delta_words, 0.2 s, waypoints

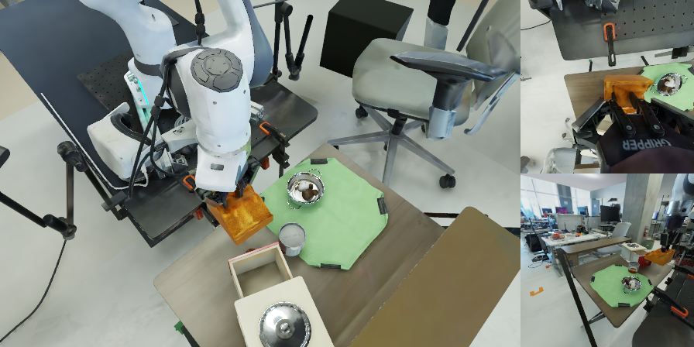R -62 634 375, -2 100 2, 79 0 61, 37. Camera 810, 0 82 57, 100 0 0

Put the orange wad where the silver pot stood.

R left 6 down 35 away 5 tipnear 1 ccw 3 tipright 1 close 37
